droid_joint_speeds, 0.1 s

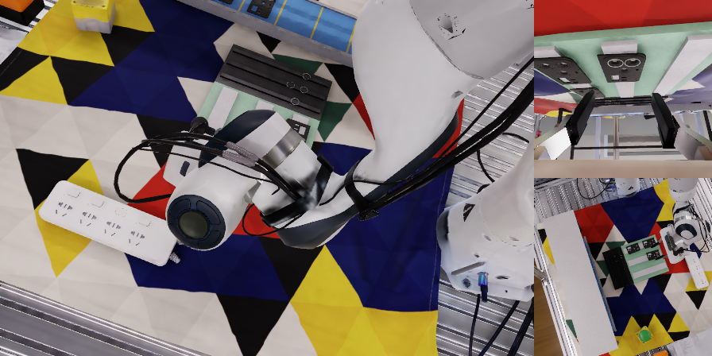R joints 22 24 -3 -133 -52 122 21, 440 11 61, -3 -73 -68, 100 -7 3, 65. Camera 399 423 743, -1 -49 -87, -94 -30 18

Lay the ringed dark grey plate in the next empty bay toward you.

[0.00, 0.01, 0.00, 0.01, -0.01, 0.00, -0.01, 0.18]
